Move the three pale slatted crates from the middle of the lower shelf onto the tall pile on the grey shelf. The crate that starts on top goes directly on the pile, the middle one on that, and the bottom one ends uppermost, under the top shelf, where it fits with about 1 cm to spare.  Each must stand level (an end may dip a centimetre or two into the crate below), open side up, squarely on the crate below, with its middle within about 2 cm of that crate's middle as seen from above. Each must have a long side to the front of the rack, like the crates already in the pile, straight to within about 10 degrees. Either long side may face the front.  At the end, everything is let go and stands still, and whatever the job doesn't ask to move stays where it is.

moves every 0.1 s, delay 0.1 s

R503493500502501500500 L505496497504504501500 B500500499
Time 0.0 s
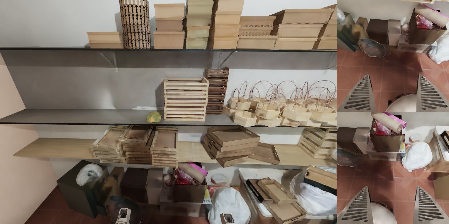C525 R564725342501589546600499501119e551615228 L450720348502587549600496502118e436615229 E500524

R505486500503502500500 L511492494508507503500
R511473500507505499483 L521486486515514506490
R515462500509508499484 L529481480521520507490
R516457498510509499481 L532480473523523508486
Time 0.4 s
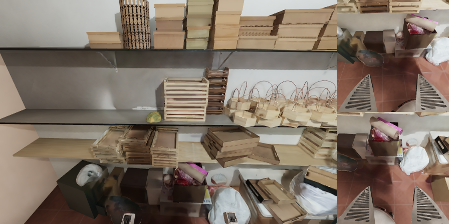C525 R567717343504585552600498496105e550613223 L458714346506578563599503487111e433612220 E500524

R516456498511508499489 L533480472524524509491
R516456498511508499481 L534480471524525509487
R517455498511509499488 L534479472525524509492
R517455498511509499482 L534478474525524509488
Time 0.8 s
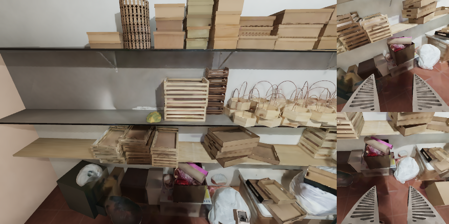C525 R574699343512576564599497484078e545609212 L472705337523553582588524459092e422605209 E500524

R518455498511509499488 L535478475525525509492
R515463498509507499487e499489478 L535476479525524508487
R512471498507506499494e504492482 L535475481525524508491
R506484499504503499500 L534475482525524508488
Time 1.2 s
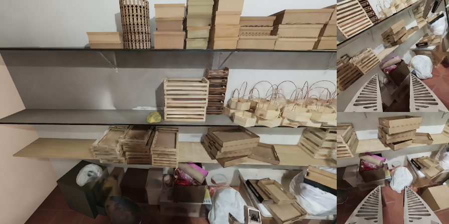C525 R580682343521567571596498473056e542604203 L488695325548527584566552446075e416605217 E500524

R501493499 L532475483526524508492
R499498500 L532474484526524508487
R498498501 L532474486525523509491
R498499501e510501496 L532474486526523509488
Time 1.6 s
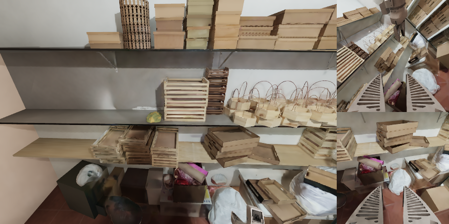C525 R581680342523565573596498471054e542603201 L503686315573505568539578451058e413607234 E500524

R498499501e511501496 L532475485527523508492
L531475487526523508487
L531475487526523509491
L531474487526522508489
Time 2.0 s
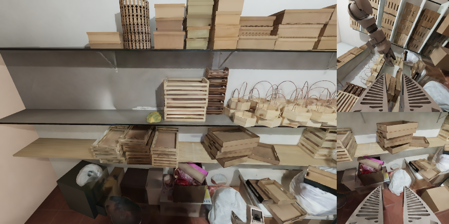C525 R581679343523565573596499471054e544604201 L517677306592496538516595473040e411606247 E500524

L529475488524520507493
L520482493517514505494
L512489497510508503500
Re507500498 L505496499504503501500
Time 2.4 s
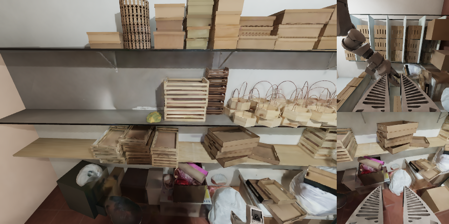C525 R581679343523565573596499471054e545604200 L527669301599497514504600498030e408603255 E500524

Re506500498 L501498500
L500500500
hold
hold
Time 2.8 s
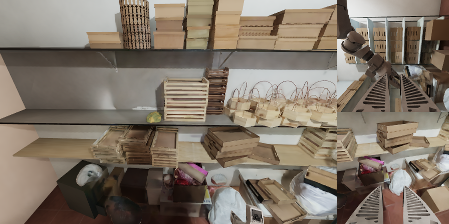C525 R581679343523565573596499471054e546604200 L528668300599497512503600500029e408603255 E500524

B504497505
B508495510
B512492514
B516489516
B517488517
B518487517
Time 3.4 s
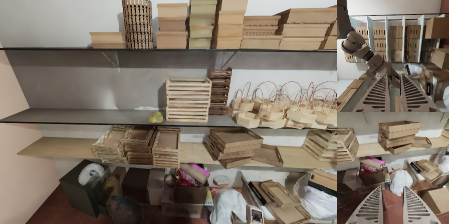C524 R584678345523565573596499471054e549602203 L531667303599497512503600500029e410601258 E500524

B518487517
B518487517
B518487517
B518487517
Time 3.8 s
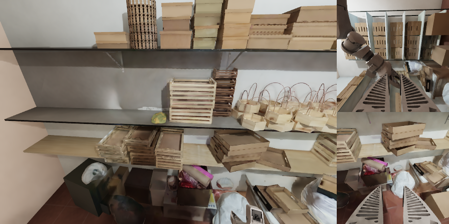C524 R582676342522565573596499472054e548601200 L529665300599497513503600500029e409600254 E500524

B518487517
B518486517
B518486517
B518486517
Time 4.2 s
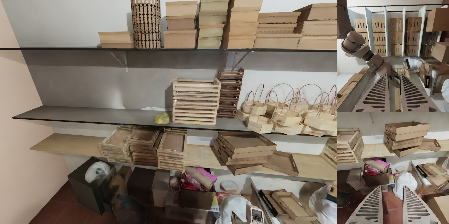C524 R581679346522565573596499473054e549604203 L529668303599497514503600500029e410603256 E500524

B518487517
B518487517
B518487517
B518487517
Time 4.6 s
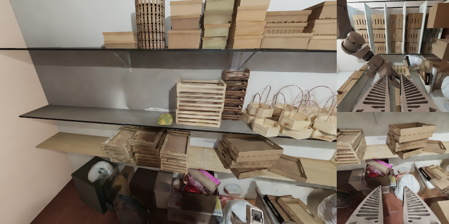C524 R584677344522565573596499472054e551602201 L532666301599497513503600500029e412601255 E500524

B518486517
B518486517
B518486517
B518487517
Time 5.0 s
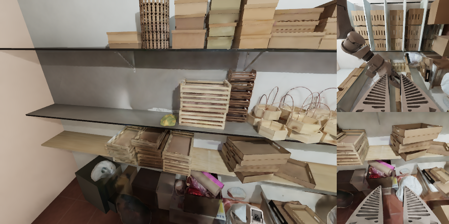C524 R582678345523565573596499471054e548603202 L530667302599497512503600500029e410601257 E500524

B517487517
B517487517
B517487517
B518486517
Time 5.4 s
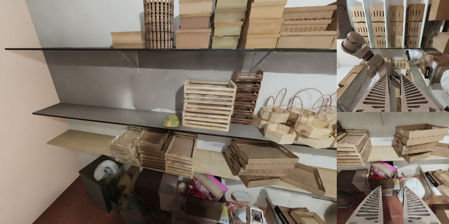C524 R585677342522565573596499472054e552601199 L532666299599497513503600500029e413600253 E500524

B518486517
B518486517
B518486517
B517487517
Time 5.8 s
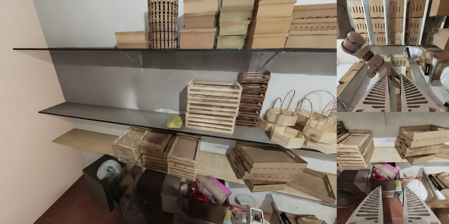C524 R584678347522565573596499472054e550603204 L531667304599497513503600500029e411601258 E500524

B517487517
B517487516
B517487517
B518486517
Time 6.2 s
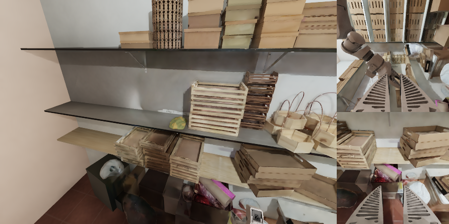C524 R585680346523565573596499471054e551605204 L533669304599497512503600500029e413604258 E500524

B518486517
B518486517
B518486517
B517487517
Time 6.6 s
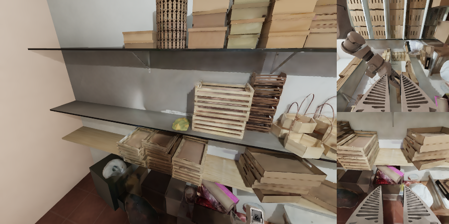C524 R584680347522565573596499472054e551605203 L532669304599497513503600500029e412603257 E500524

B517487517
B517487517
B517487517
B517486517
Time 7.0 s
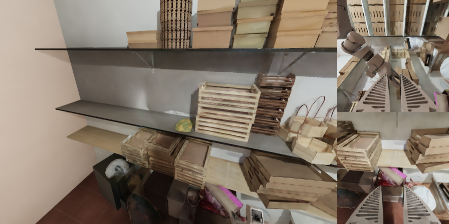C524 R583676345523565573596499471054e549600203 L530665303599497512503600500029e410599257 E500524

B517486517
B518486517
B518486517
B518487517
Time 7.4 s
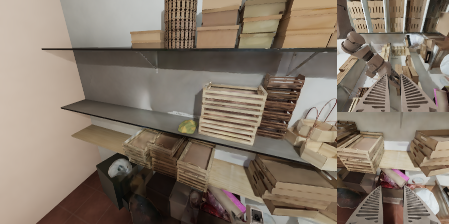C524 R581675344524565573595499470054e545600202 L528664303599497511503600500029e407599259 E500524

B517487517
B517487517
B517487517
B517486517
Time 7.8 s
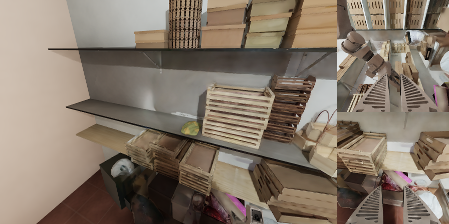C524 R580679347522565573596499472054e547603204 L527668304599497513503600500029e408602258 E500524

B517486517
B517486517
B517486517
B517486517
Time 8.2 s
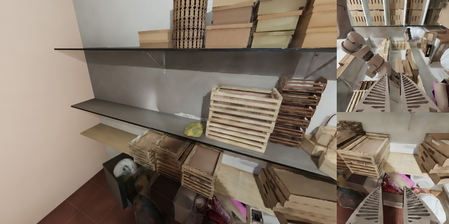C524 R583676344522565573596499472054e550600201 L531665301599497513503600500029e411599255 E500524

B517487517
B517487517
B517487517
B517487517
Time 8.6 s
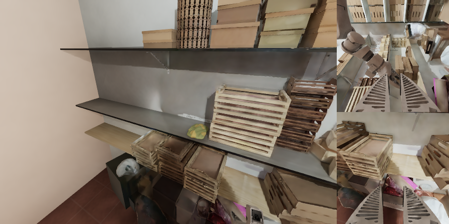C524 R583676347522565573596499472054e550601204 L531665304599497513503600500029e411600258 E500524

B517486517
B517486517
B517486517
B517486517
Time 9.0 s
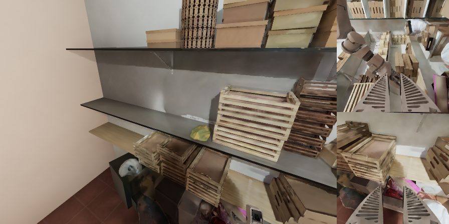C525 R584674348522565573596499472054e551599205 L532663305599497513503600500029e412598258 E500524

B517486516
B517487517
B517487517
B517487517
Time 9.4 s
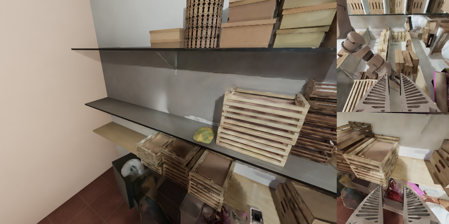C524 R583676347522565573596499472054e550601204 L531665304599497513503600500029e411600258 E500524

B517486517
B517486517
B517486517
B517486517
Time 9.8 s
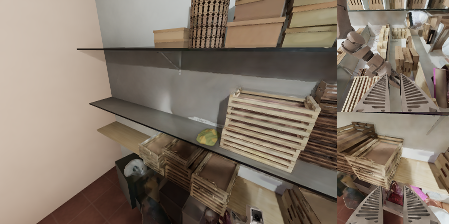C524 R584672347523565573596499471054e549596204 L531661304599497512503600500029e411595259 E500524

B517487517
B517487517
B517487517
B517487517
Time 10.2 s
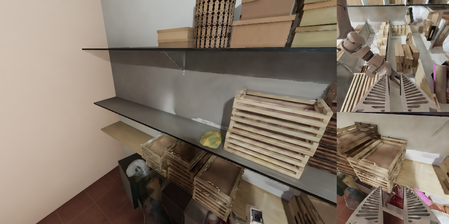C525 R586677347522565573596499472054e553602204 L533666304599497513503600500029e414601257 E500524

B517487517
B517487517
B517487517
B517487517
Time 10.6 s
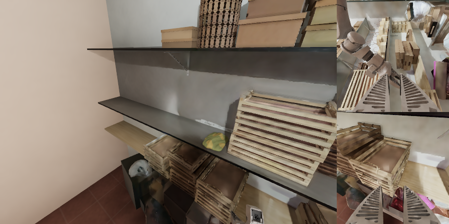C525 R584677348522565573596499473054e552602204 L532666304599497514503600500029e412601257 E500524

B517487517
B517487517
B517487517
B517488517
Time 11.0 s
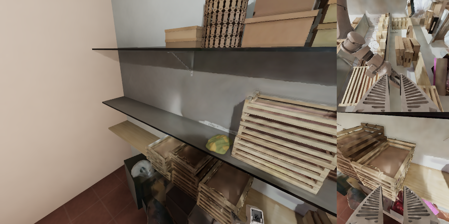C524 R586679343522565573596499473054e554603200 L534668300599497514503600500029e415602253 E500524

B513491512
B510494507
B506496503
hold
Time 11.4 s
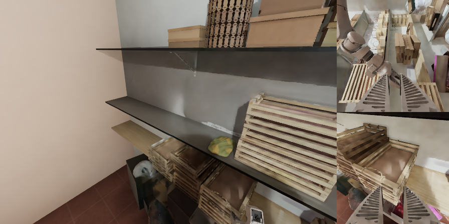C525 R578679346524565573595499470054e542603203 L525668304599497511503600500029e404602260 E500524

hold
hold
hold
hold
E356539
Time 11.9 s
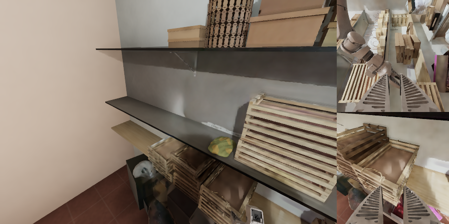C525 R578679345524565573595499470054e542603203 L524668304599497511503600500029e404602260 E500524

E356539
E399517
E474503
hold
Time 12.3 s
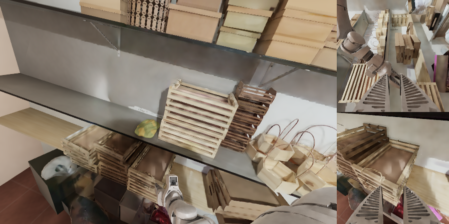C528 R529674372487565575598499518054e564599229 L502663310583497556503600502029e416597215 E471531

hold
R503502508501502500500
R505505516502505500500
R511509533503511500500
R516512547504516500500
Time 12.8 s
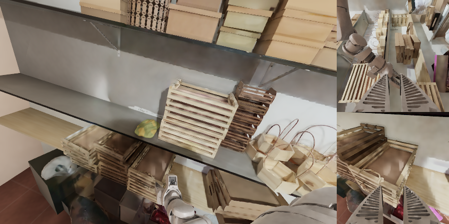C528 R531676376491564576599499513054e561600232 L502663310583497556503600502029e416597215 E471531

R515512555505518500500
R513512557506518500500e470515549
R512511558506518500500e474513554
R514511559506518500500
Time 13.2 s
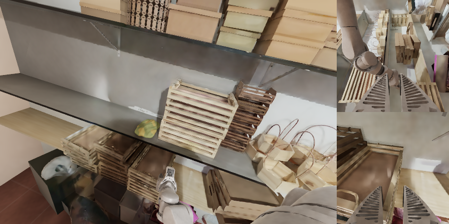C528 R538683395511559580599497488054e547605248 L502663310583497556503600502029e416597215 E471531

R512510553505515501500
R507510547504511501500
R507509538502506500500e494501544
R506509531e503501536
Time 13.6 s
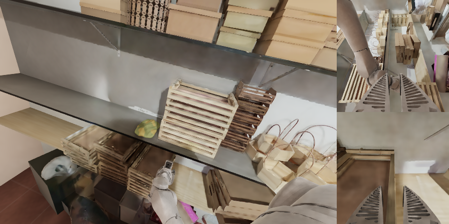C528 R543690413526555579595499469054e538607268 L502663310583497556503600502029e416597215 E471531

R508508525
R506508522
R504504515
R502501509
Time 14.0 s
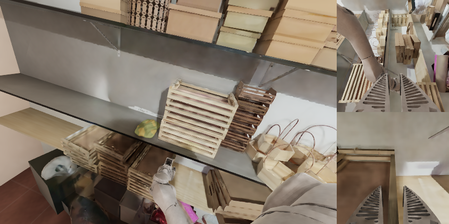C528 R545694422527555579595498468054e538607279 L502663310583497556503600502029e416597215 E471531

R501500504
R501499502
hold
hold
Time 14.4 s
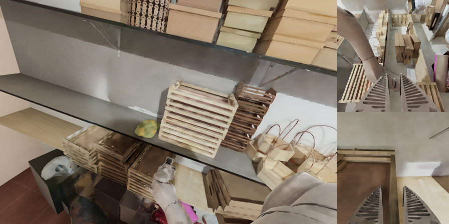C528 R546694423527555579595498468054e538607281 L502663310583497556503600502029e415597215 E471531

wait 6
R500500500501500500464 L500496503
R500500500501500500464 L499491506500501501500
R500501500500500500465 L499487507
R499501500500500500476 L499487507
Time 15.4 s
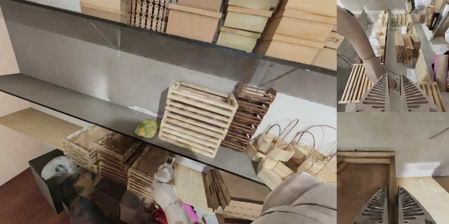C528 R546694424527554580595499468025e538607281 L502661312583497556502600502029e415597215 E471531

R499501499500500500477 L500493503
R500501499500500500477 L500497501
R500498497
R499496494
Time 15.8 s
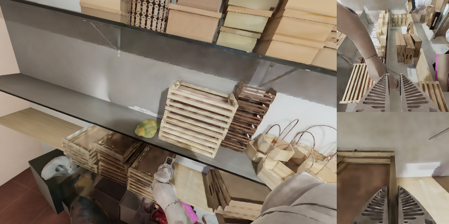C528 R546694424527554580595499468025e538607280 L501659313583498555502600502029e414596214 E471531

R500490485500499500490
R501484477500498500490e519506468
R506485462500492500490e535507450
R513487451500488499490
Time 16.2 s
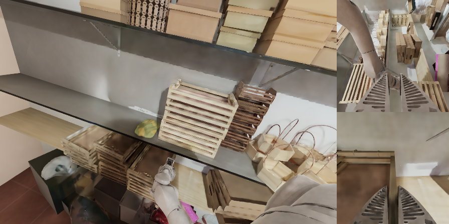C528 R545689417524554581596500471025e543608271 L501659313583497555502600502029e414596214 E471531

R516491440499485499490
R514492436499483499490
R515490439499481499490
R513490444499479499490
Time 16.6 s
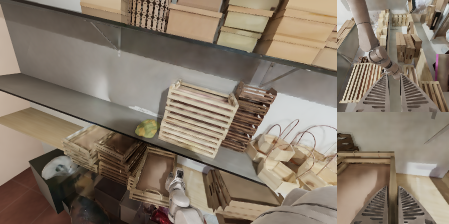C528 R550684396506554584600500493025e564606247 L502659313583497555502600502029e414596215 E471531

R513486454500476498490 Le496497503
R510482462500474499490 Le496497503
R507479468501473499490 L498501501
R503478470501472499490
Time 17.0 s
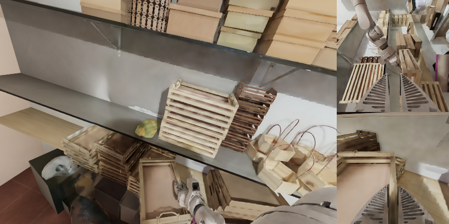C528 R554678379478555581596500527025e589595234 L501659313583497555502600501029e413595215 E471531

R494473477500471499490
R486468484500471499490
R478463490501471500490
R474461494501472500490
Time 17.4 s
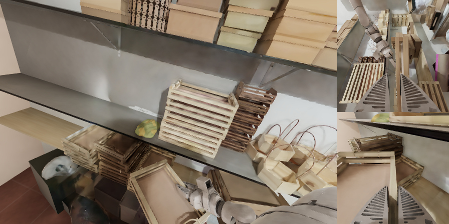C528 R551667372448555565578499563025e608584238 L502659313583498555502600502029e413595215 E471531

R480471497500480500490
R486480499500486500490
R493491499500493500490
R497495501
